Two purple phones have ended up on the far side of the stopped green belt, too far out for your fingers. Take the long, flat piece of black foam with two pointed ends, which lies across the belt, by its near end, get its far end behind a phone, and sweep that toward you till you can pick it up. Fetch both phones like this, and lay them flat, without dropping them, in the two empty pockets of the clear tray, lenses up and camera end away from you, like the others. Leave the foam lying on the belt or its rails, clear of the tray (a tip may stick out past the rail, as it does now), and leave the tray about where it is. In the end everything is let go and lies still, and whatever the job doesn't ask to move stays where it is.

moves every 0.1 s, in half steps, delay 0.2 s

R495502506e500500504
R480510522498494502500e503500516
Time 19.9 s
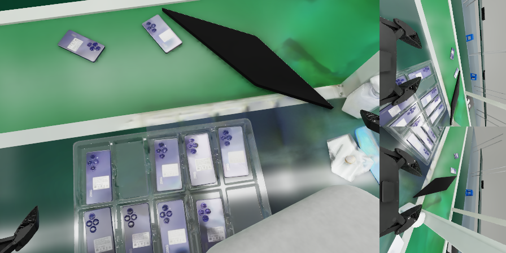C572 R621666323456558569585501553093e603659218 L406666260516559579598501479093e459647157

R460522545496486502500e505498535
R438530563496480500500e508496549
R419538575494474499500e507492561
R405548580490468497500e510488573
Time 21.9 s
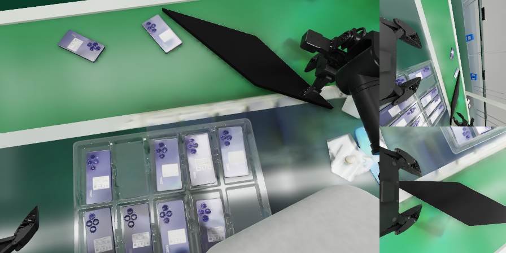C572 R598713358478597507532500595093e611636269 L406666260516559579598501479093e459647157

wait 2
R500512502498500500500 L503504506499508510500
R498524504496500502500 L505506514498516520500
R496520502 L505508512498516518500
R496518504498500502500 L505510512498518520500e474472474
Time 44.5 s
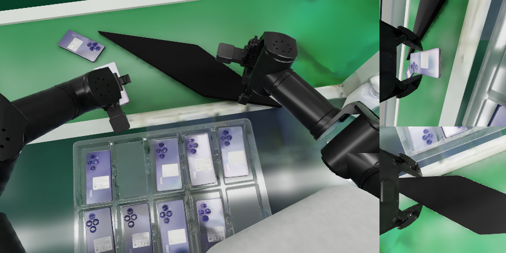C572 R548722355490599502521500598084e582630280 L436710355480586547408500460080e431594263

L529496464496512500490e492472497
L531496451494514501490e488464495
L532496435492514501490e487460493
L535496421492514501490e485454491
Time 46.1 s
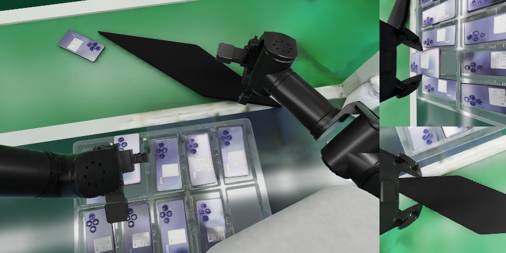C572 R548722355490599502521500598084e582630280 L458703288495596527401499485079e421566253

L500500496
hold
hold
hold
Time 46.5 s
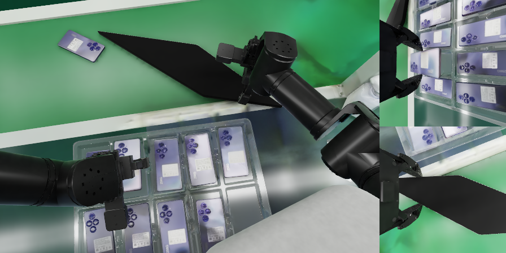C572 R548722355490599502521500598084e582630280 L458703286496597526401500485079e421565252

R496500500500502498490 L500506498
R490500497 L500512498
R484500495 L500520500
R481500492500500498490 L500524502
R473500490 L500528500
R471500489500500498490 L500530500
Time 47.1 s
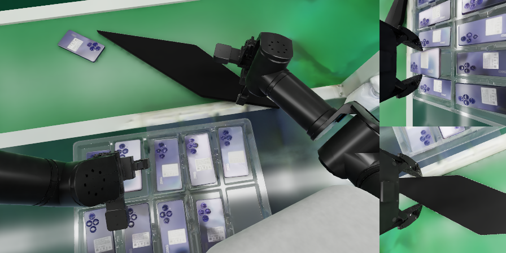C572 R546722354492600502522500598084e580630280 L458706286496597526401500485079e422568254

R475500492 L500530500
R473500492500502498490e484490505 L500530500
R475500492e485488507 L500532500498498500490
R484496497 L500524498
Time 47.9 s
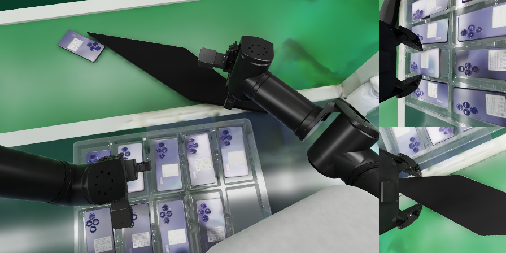C572 R536722350493600502523500597084e573629280 L458716286496597525401500484079e423576258

R469500489e474488502 L500524496
R477500492 L500518498
R480498496 L500514498
R479498492500500498490 L500512500
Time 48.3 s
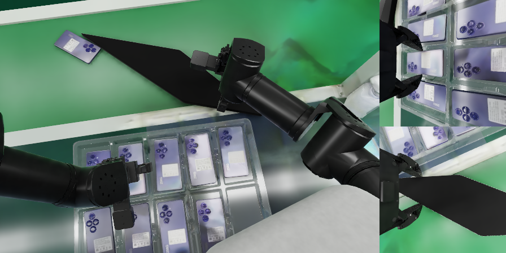C572 R531722348493600502523500597084e570628280 L458720286496597525401500484080e424580259

R482498494498494498490 L500506500500500500514
R486498499500488500490 L500502500500500500507
R492498499500486500490 L500500500500500500505
R494498497500484498490
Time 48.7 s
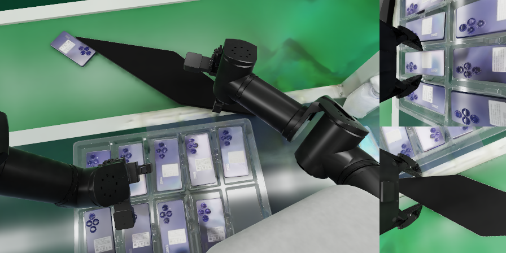C572 R527721347494600502520500598083e568627280 L458722286496597525401500484085e424581259

R496498500500482498490e507488509 L500498498
R494498501500482500490e507486511 L500496498
R499496506500482498490 L500488496
R498498502500484498490 L501482494
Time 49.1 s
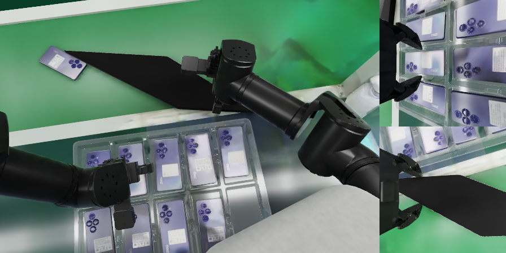C572 R526721347494600501508500600083e569626281 L458721286496597525401500484086e424580259

R508500503500488498490 L501478492
R516500503500490500490 L501476492
R526500506500494500490 L499474494
R526500506500494500490 L499474494
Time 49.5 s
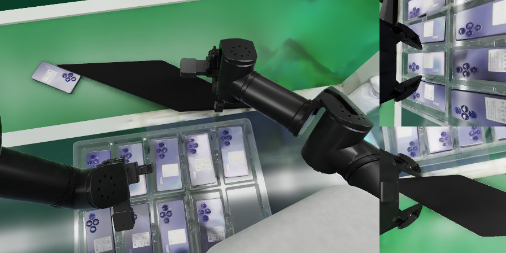C572 R527721348495600500498500600083e571625282 L459717285496597525401500484086e423577258

R526502504500494498490 L498476498500496498507
R526502504498494498490 L496478498498492498507
R526502504498494500490 L496484500498482496506
R527500508500494500490 L498488502499474492500
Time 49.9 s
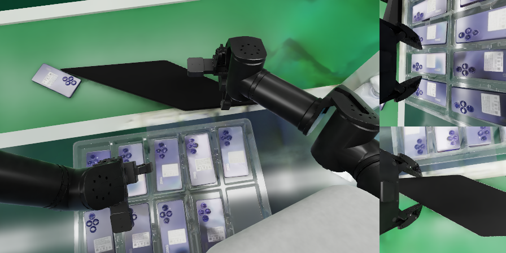C572 R531721349495600500494500600083e576625283 L458713284496597525402501482090e421574255

R524498502500492498490 L500492502497468490500
R518498496500492498490 L500492504495466490500
R507498487500488500490 L501494506497464490500
R500498480498484500490e530494505 L499494506497464490500
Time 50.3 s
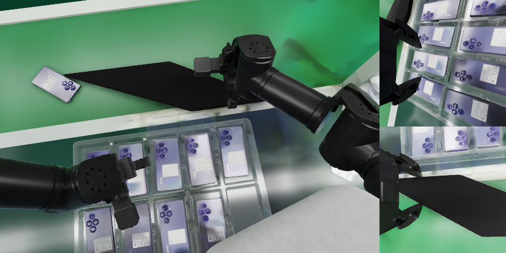C572 R536720350496600500490499599083e580625283 L457711284497598521408506460092e417575251

R496498480498486498490e520492506 L500496502495464488500
R499494492502490496490 L498496504497464488500
R500498496 L497496506497464490500
R502502498500500500490 L500496504495462490500
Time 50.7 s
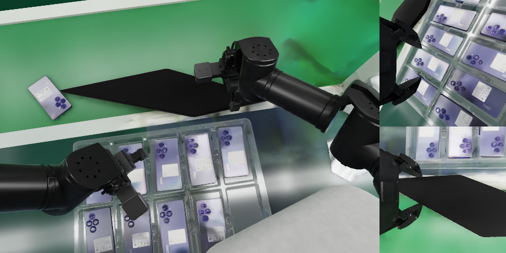C572 R536720347497600500481500598083e584625284 L457710285500598519423512437092e412578246

R506504505498508502490 L500494504497464490500
R509506511498516502490 L500494504497464490500
R509506515500516500490 L502496502497468490500
R507504513500512500490 L504496504497474490500
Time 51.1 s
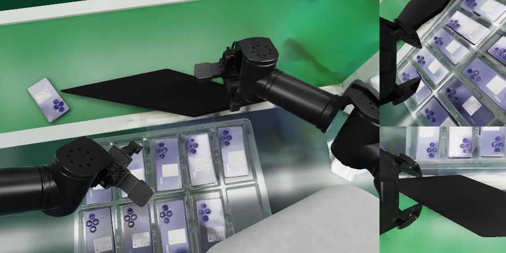C572 R537720348496600499486500599083e583625284 L456709286502599515444514418092e409581242

R507502509500512500490 L502496502497476492500
R507500511500512500490 L498496504499478494500
R503500510500510502490 L500498502499478494500
R505500512502512502490 L500498500497476494500
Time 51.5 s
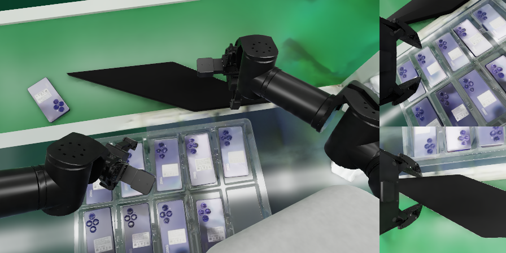C572 R538721350497600499494500600083e580624284 L456708287505599514460515409092e407584239

R505498510502510500490 L502496502499480494500
R501498506500508500490 L500496504499476492500
R501498506500508500490 L500496502497470492500
R503498506 L497496506497468490500
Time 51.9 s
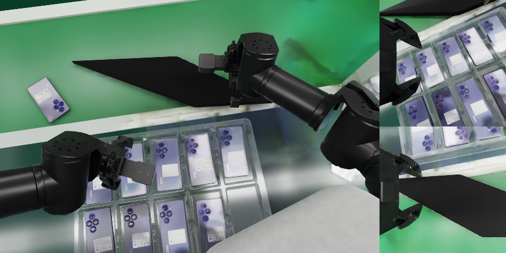C572 R539721352496600500500500600083e579624284 L456708287507599514475515404092e406586237

L499494506497466490500
L495496506497462490500
L501494506497464490500
L497494506497464490500
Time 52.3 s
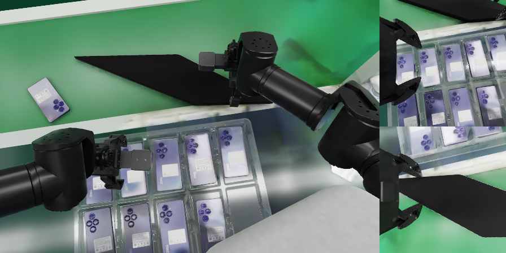C572 R539721352496600500503500600083e577624284 L456707287511598513504513401092e404588234

L497494508497464490500
L495496508497464490500
Re501490506 L497494508497464490500
Re501490506 L495494506497464490500
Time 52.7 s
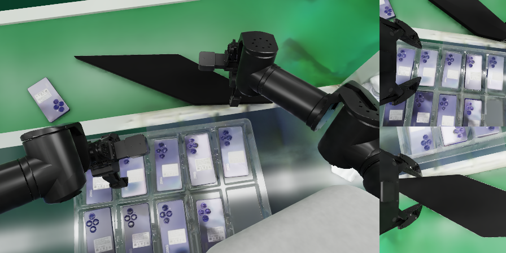C572 R539721352496600500503500600083e578623284 L455706288515598514531508405092e403591231

R508498503 L495494508497464490500
L495496506497466490500
R498504496 L495496506497470492500
R498502496 L496498504498480496500
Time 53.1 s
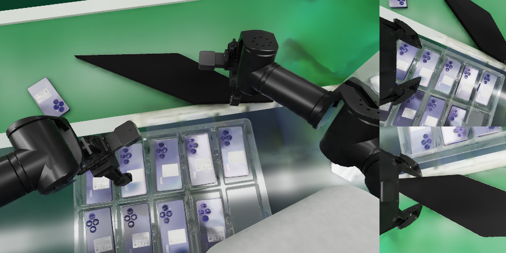C572 R539721353496600501503499600083e578623284 L455705289519597515555503416092e402592230

L498500504498490498500
hold
hold
hold
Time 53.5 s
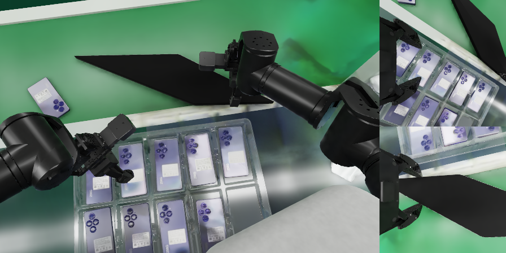C572 R539721352496600500503500600083e578623284 L454704290520597516563500422092e402593229

hold
L499500506502496498500e500502498
L495502530506490497500e502506502
L488504563510482495500e505510510
L482504595514474495500e510516521
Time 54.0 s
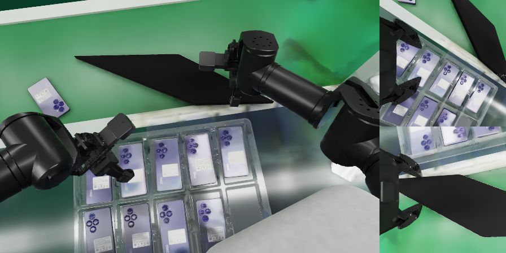C572 R539721352496600501503500600083e578623284 L455705291520596518564500423092e402593229

L473504620519466494500e514524525
L459502639523456492500e518530528
L441500647525448490500e520534528
L422500650527442490500e522538526
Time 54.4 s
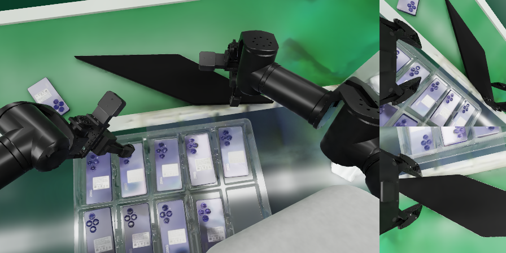C572 R539721352496600501503500600083e578623284 L450705312520592533579505439092e405597233

L399502642527436492500e526544526
L377506622523432492500e526548522
L357512596521428492500e528550519
L346518565519426494500e527548514
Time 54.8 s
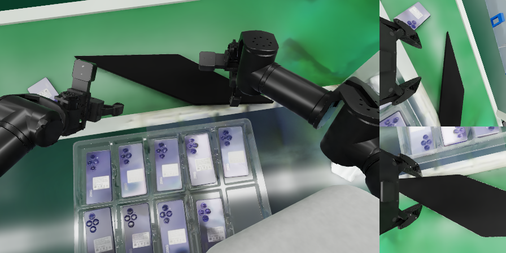C572 R539721352496600501503500600083e578623284 L430705345503581558599506486092e410606239

L343530530514428495500e527548510
L348536498510432497500e526546506
L362540474506438497500e524540504
L387538462502450498500e520532502
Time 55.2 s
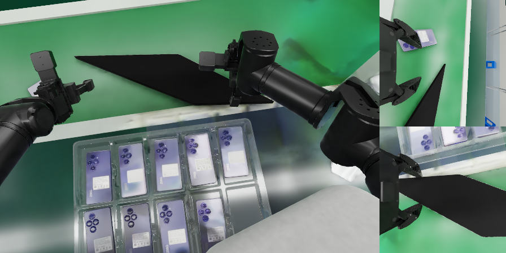C572 R539721352496600501503500600083e578623284 L397709353473575561592501539092e415615241

L417530462500462500500e516524501
L452518476500478500500e510514501
L483508490500492500500e504506500
L496500498
